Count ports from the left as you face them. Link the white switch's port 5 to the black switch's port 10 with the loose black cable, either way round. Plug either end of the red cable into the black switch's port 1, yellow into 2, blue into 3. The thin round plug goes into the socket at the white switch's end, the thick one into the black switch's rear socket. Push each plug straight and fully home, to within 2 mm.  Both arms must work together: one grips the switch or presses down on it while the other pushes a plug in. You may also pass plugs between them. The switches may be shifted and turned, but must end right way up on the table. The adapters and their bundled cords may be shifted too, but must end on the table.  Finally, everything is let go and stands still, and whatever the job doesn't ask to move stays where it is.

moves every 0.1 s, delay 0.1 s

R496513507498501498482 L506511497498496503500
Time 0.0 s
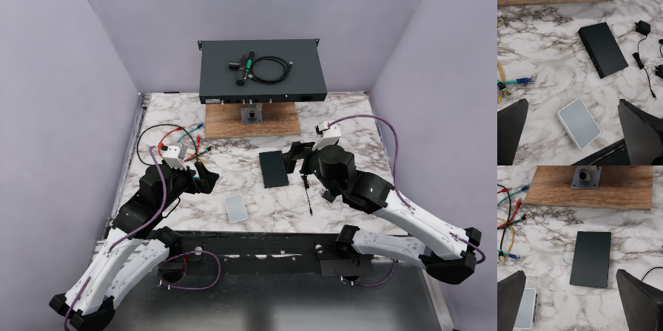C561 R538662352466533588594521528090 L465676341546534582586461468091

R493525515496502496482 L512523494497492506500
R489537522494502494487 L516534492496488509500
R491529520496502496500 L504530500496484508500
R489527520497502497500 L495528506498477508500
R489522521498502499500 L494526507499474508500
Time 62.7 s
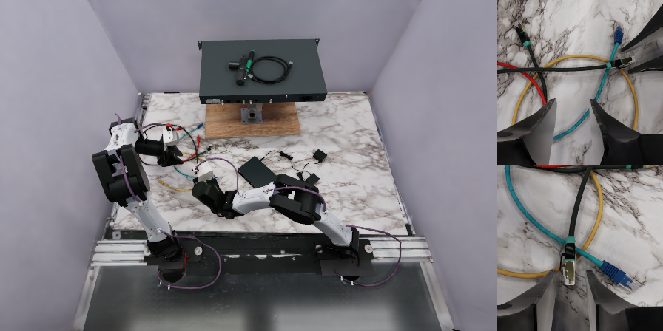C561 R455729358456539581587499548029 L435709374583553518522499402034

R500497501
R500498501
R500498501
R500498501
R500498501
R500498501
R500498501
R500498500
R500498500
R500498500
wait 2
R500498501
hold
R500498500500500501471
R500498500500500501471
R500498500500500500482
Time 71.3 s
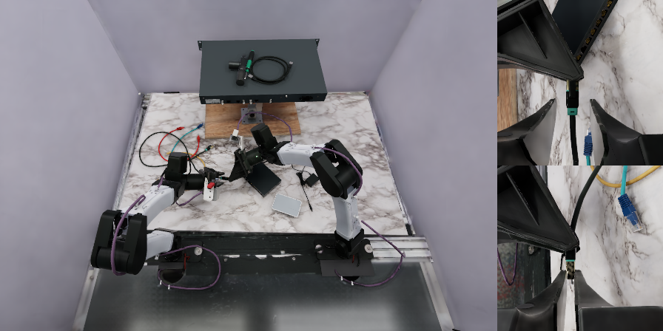C561 R481714355410533473508576564008 L476713354590539521491563423028

L500500500500501499478
L500499499500501499491
L501499498500501499491
L501499498500501499491
L501499498
hold
L501499498
L501499498
L501499498
L501499498
L501499498
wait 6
R500500500501500500533
R500499500501500500533
R500500500501500500528
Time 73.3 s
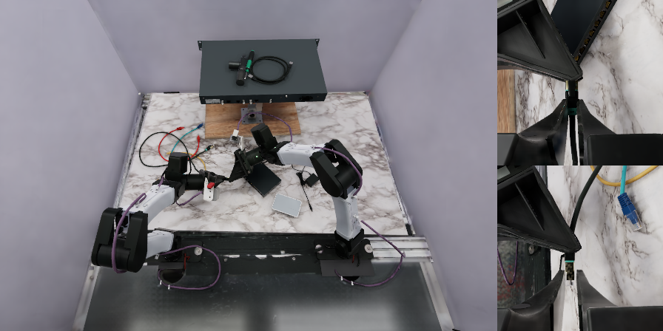C561 R481714355410533473509577564025 L477714353591538519490563423010

L498501504
L497502505501498503491
L497502505501498503491
L497502505501498503491
L497501505501497502491
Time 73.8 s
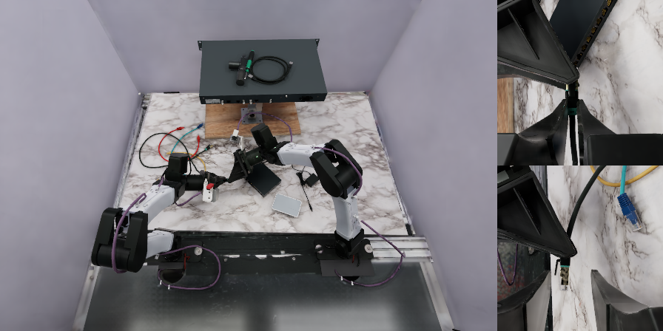C561 R481714355410533473509576564039 L477713352591537518490563423010

L498501505501497502491
R507497502 L498500505486492499491
R514494504 L499499504471486495491
R520492506 L499498504457481491491
R525488506 L500498503449478489491
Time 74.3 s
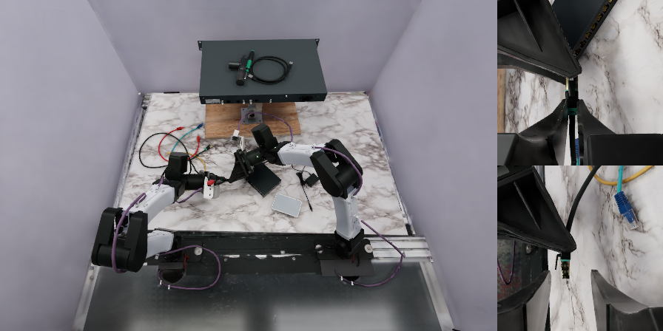C561 R483715356410534474510576565039 L477714353590538520496553416010

R519486503480506496500 L500501500444477488491
R512483497462511492500 L500501498442476487491
R505484493446516488500 L511500489457474490491
R502486492437518486500 L523497479472473495491
R501489494450514490500 L521496482485479498491
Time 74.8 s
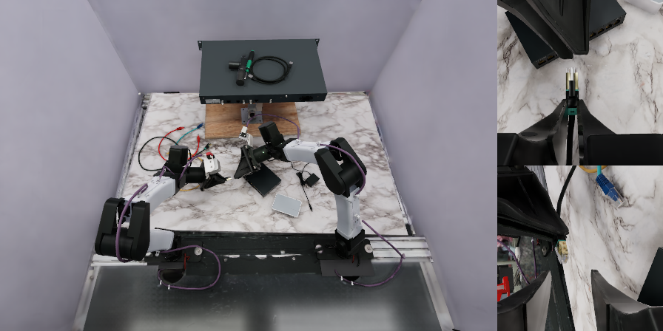C561 R488714358410535476524589540039 L477715352589540522525500403010

R502493496447515488500 L524492483493478500491
R502498497442517487500 L522493492496473502491
R502500497453513490500 L517499494497477503491
R507503498466512487520 L520499491498476503491
R511502500480511485520 L518501497500471503491
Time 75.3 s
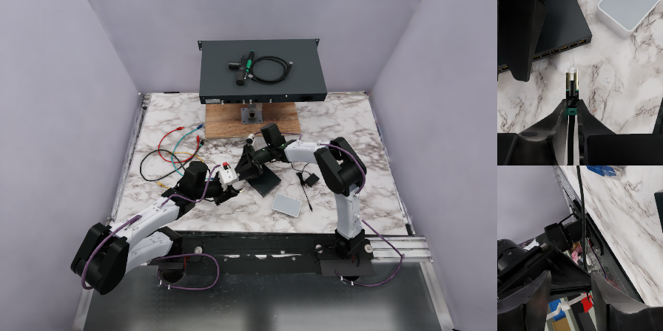C561 R488712357410535475540590482042 L489713341583545533539494408010

R512501501488509486514 L517503495500474503491
R515499503492511483500 L519506493501475501491
R517494503496511481500 L517509499502472500491
R515491503497510484500 L515508502502476499491
R517492503498511482500 L513514504502481498491
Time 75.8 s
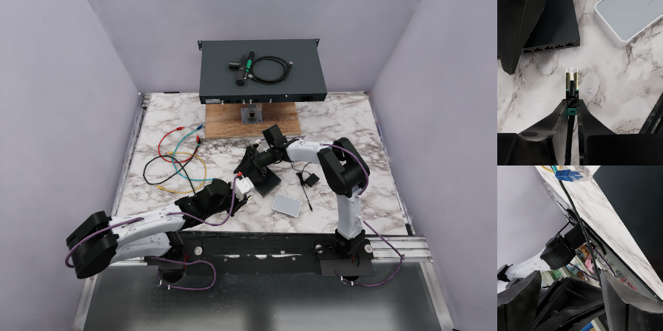C561 R492715357415549480553578467058 L498718332571553546555499417010

R519495504498512480500 L508514512503483495491
R522496504497514476500 L508515516504486493491
R524495505498515475500 L510516513503491493491
R524493505498515474500 L514507515503493491491
R522492506499515474500 L518500516504495490491
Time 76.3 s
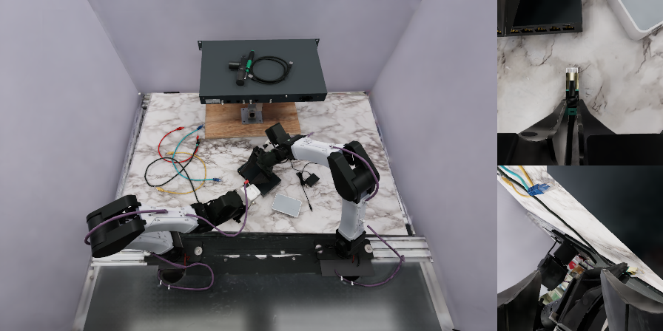C561 R499717357428569488567562459058 L499729333562557554565502424010

R522491506499515474500 L519497517504495490491
R522492505499516473500 L518496517504496491491
R522492502498515473500 L515492515504496491491
R522492500499515473500 L512490513503496492491
R523491499499515473500 L509490509502497494491
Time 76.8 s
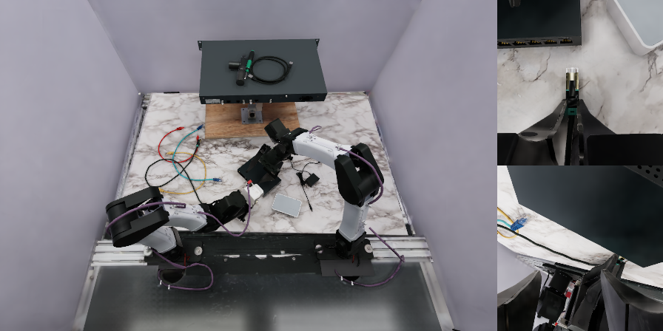C561 R507718359452588498575540448059 L503732336563554556566501424010

R525492499499516473500 L508490508502497494491
R525491499499516473500 L507490508502497494491
R526492499499516472500 L507490508502497494491
R527495499498516471500 L507490507502497495491
R528500498498516470500 L506491506502498495491
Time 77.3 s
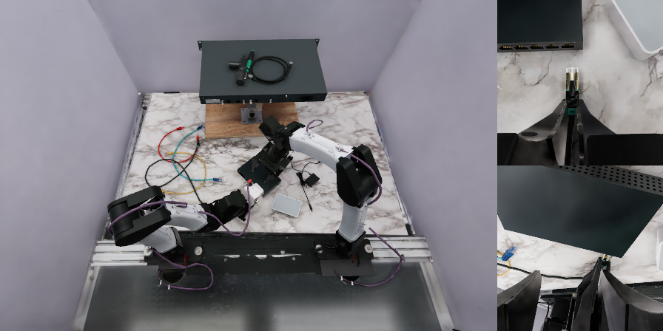C561 R513715360478597504575520437059 L504731337563553557566501425010

R525517497497514475500 L505493504501498497491
R521528495496510480500 L503496502
R516527496497507486500
R512526495497505490500
R509525495497504492500 L498502499
